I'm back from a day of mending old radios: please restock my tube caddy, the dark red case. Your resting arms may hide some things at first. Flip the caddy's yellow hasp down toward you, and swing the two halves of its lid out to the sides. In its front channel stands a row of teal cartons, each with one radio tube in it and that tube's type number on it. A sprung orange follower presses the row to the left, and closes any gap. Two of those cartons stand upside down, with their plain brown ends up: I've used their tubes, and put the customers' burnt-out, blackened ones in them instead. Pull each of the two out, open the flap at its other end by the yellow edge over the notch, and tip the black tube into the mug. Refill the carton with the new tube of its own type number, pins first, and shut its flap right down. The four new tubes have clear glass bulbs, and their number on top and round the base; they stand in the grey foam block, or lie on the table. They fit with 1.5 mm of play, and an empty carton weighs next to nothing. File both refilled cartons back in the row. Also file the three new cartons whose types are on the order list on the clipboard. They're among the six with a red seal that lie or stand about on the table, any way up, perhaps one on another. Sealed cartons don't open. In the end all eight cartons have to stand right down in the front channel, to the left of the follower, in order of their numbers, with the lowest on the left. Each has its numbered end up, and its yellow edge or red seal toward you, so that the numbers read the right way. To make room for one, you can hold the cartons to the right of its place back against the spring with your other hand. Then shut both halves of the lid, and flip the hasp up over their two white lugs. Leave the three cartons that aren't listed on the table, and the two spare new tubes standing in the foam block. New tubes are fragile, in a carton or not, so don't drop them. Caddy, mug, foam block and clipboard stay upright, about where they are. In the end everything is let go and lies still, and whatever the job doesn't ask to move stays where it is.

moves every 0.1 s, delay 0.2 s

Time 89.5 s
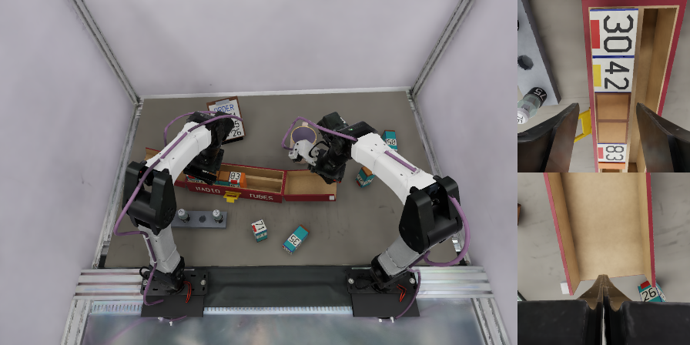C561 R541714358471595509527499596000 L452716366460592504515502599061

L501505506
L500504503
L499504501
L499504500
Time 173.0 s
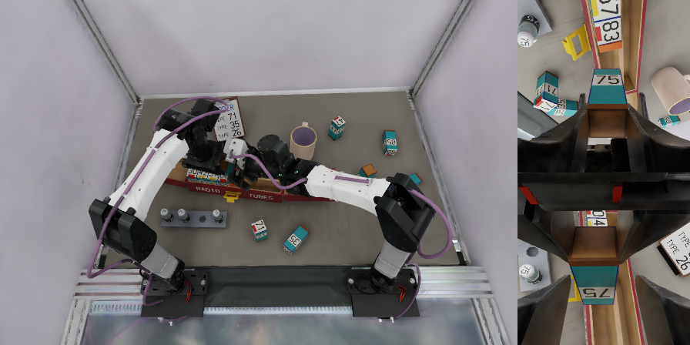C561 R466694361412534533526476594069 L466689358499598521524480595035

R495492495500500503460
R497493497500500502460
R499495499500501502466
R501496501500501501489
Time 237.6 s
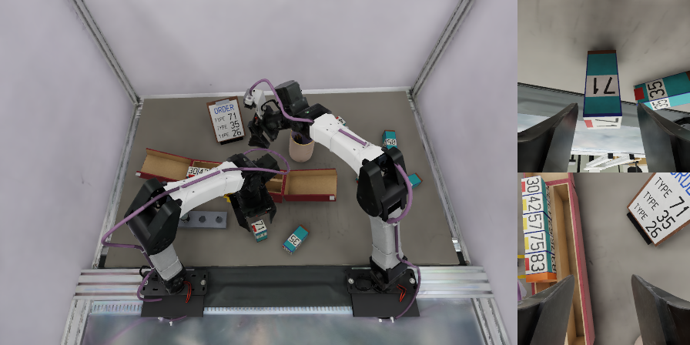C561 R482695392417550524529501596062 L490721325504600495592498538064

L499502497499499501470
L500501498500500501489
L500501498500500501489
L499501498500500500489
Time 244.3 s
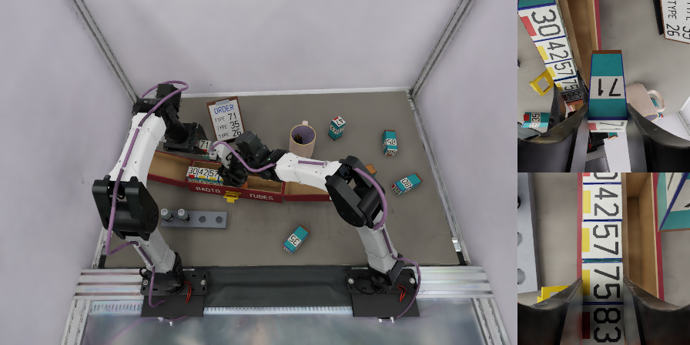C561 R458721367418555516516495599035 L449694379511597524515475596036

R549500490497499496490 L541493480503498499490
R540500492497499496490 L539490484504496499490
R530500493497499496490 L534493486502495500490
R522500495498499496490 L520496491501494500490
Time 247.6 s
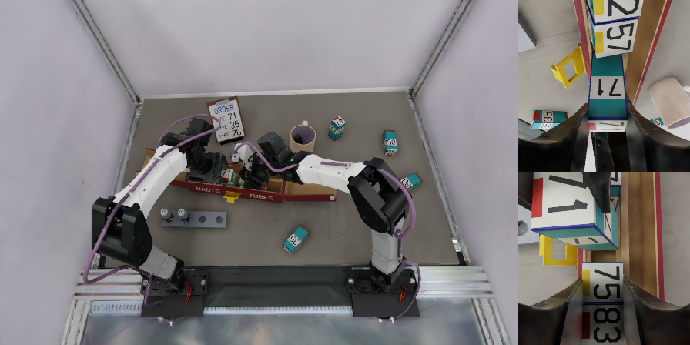C561 R474721364420558515515496599035 L465707361511597522515476596036

L499504503
L499503502
L498504495
L497503488
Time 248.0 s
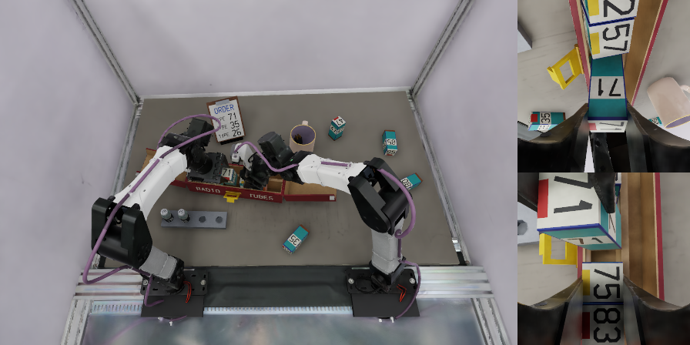C561 R475721364420558515515496599035 L465707361511597524514475596036

L496503481
L496502477
L497508482493500502490
L498513488487500503490
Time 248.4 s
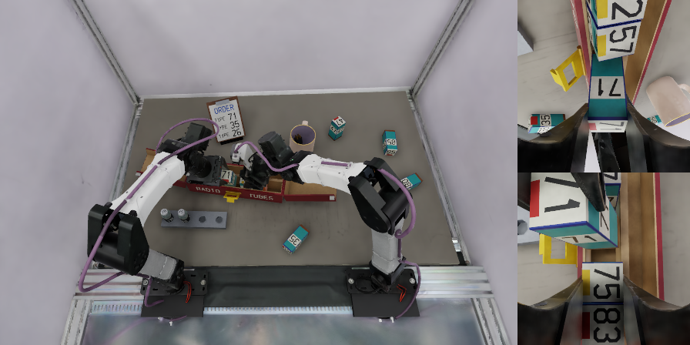C561 R475721364420558514515497599035 L464707360512595528513470595036

L499517494481500504490
L499517498478500504490
L499514499477501504490
L499511499477501503490
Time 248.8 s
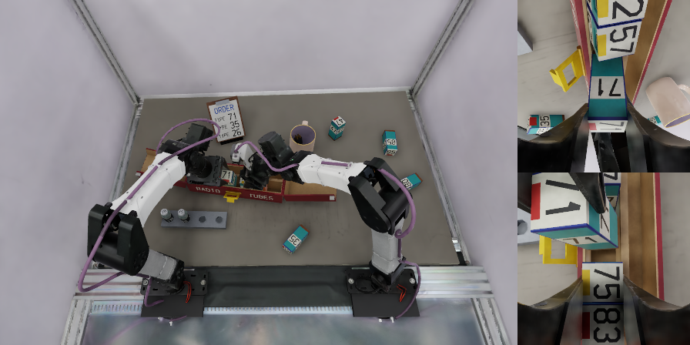C561 R475721364420558514515497599035 L465708360511596525513473595036

L498514500479501503490
L499516502481501503490
L499519502486500502490
L499520504490500501490
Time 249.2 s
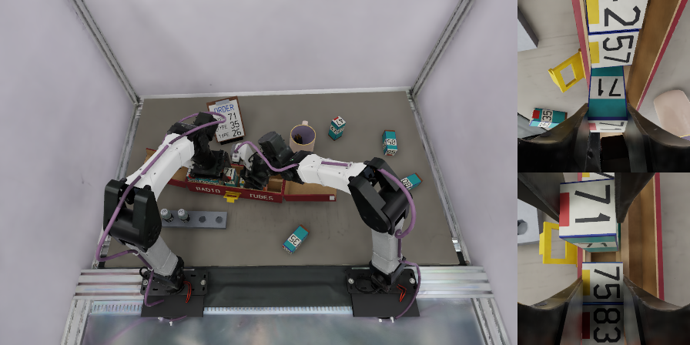C561 R475721364420558514515497599035 L466711363508599509514490599036

L498520503494500500490
L498520503496500499490
L499516502497501499490
L498514500497501499490
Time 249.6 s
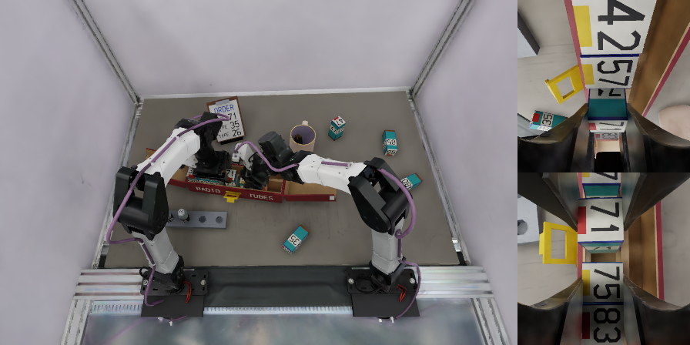C561 R475721364420558514515497599035 L466716365506600501513498599036

L499511500497501499490
L499509500
L499508500
L499508500
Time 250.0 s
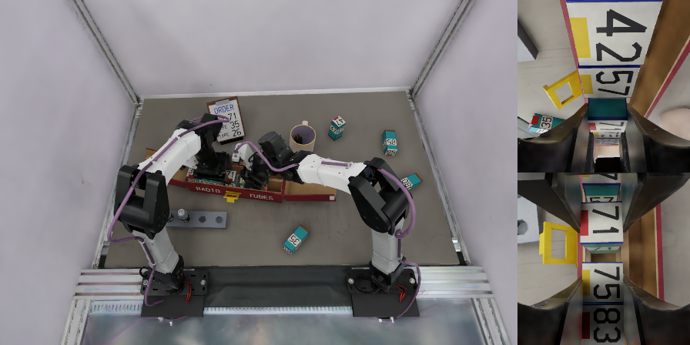C561 R475721364420558514515497599035 L466718365506600501513498599036

L499507500
L499505499
hold
hold
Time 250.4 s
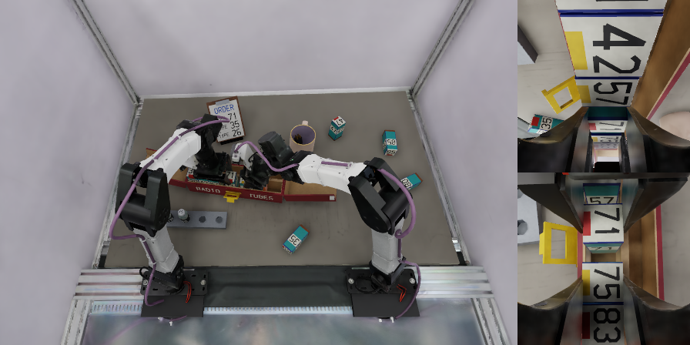C561 R475721364420558514515497599035 L466720365506600499514500599036

hold
hold
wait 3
L500498499500500501523
L500496499500500501523
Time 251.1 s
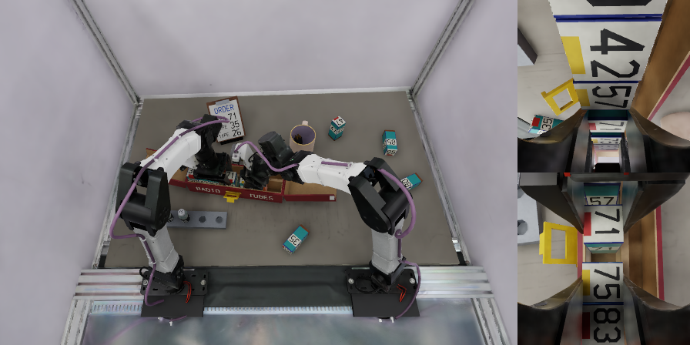C561 R475721364420558514515497599035 L466720365507600499514500599036

L500496500500500501520
L500496500
R493500501 L497483500
R487500502 L493469501
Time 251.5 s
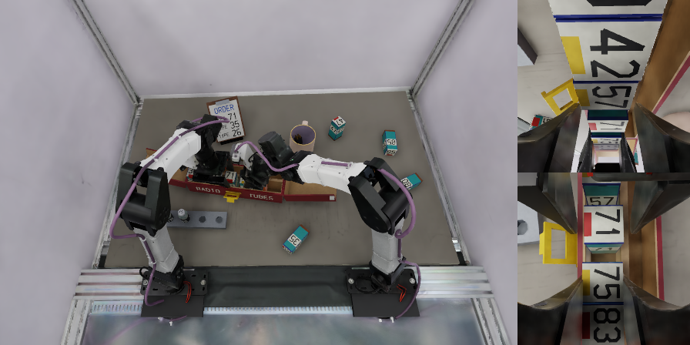C561 R475721364420558514515497599035 L466720365507600499514500599057

R480500504 L488457502
R475501506 L484449503
R474503507501500499528 L475456500
R477507505501500498528 L468463497
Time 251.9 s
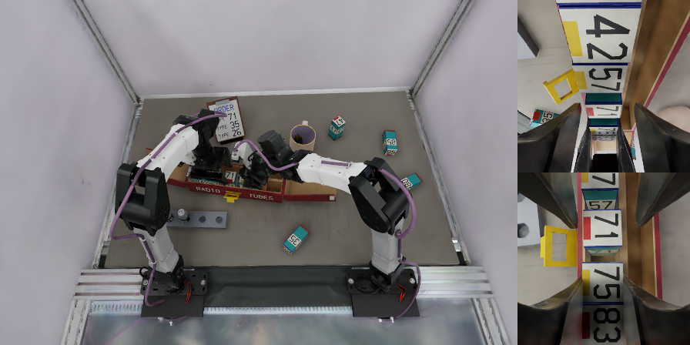C561 R473720365419557515516498599035 L464714367507600499514500599057

R484509504502500498523 L475474494
R487510504 L485480493
R492500503502500498500 L491487479511505503500
R494488503502500498500 L488490467521508506500
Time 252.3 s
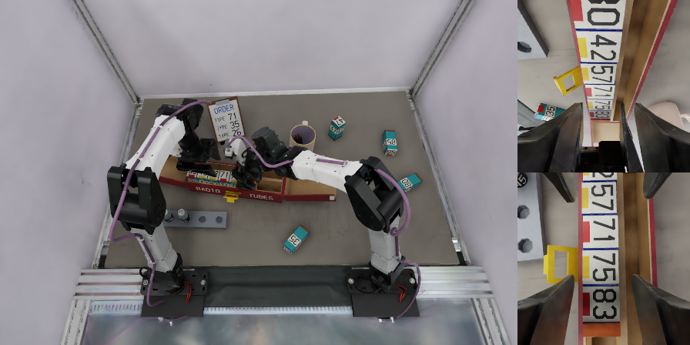C561 R469717366419556514516498599062 L455707369506600498511501599057

R496475502502500498500 L490493457531513509500
R498465502503500499500 L496490464539518510500
R500459502504500499500 L508494479541523511500
R501456502504500500500 L514499486539526511500
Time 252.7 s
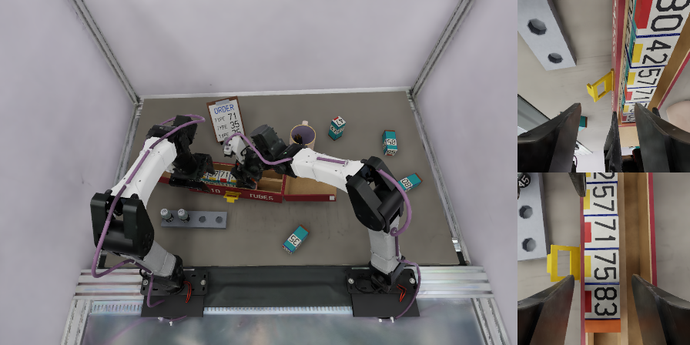C561 R470715365420558513516500599062 L452707353503599510519490598057

R499468503504500500500 L521501492536528510500
R498483503504500500500 L525500495535529509500
R497496503503500499500 L531497497535529508500
R496500504503500499500 L535495497535530507500
